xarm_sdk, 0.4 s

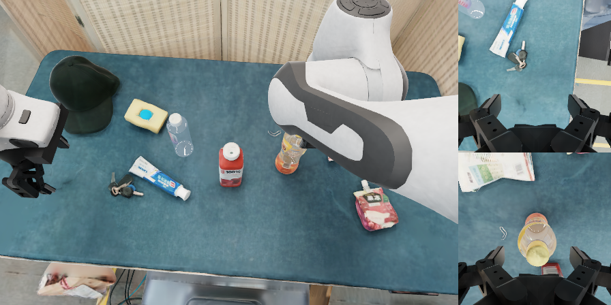R 501 -142 219, 0 1 -100, -100 -4 0, 85. L 331 351 287, 0 0 -100, -100 -3 0, 85. Camera 150 2 813, 42 3 -91, 9 -100 0
right.set_servo_cartesian([501.1, -141.6, 219.1, -180.0, 0.4, -87.9])
right.set_gripper_position(849)
left.set_servo_cartesian([331.3, 350.5, 287.0, 179.7, -0.2, -88.2])
left.set_gripper_position(849)

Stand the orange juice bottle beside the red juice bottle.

right.set_servo_cartesian([501.2, -140.4, 218.1, -180.2, 0.4, -88.0])
right.set_gripper_position(810)
